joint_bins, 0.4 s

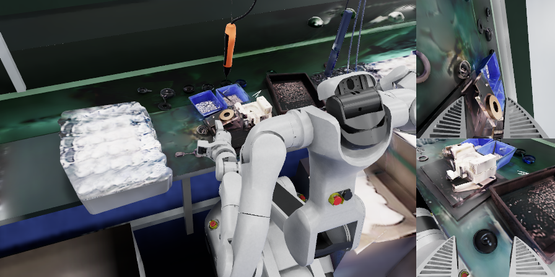R joints -116 -55 45 -130 28 -45 57, 382 -301 104, 43 51 -75, 77 -64 0, 89. L joints 121 24 0 -143 -98 -4 20, 438 180 104, 92 -20 -34, 30 -20 93, 65. Camera -528 529 1081, 67 -22 -71, -31 -95 0

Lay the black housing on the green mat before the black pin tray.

done
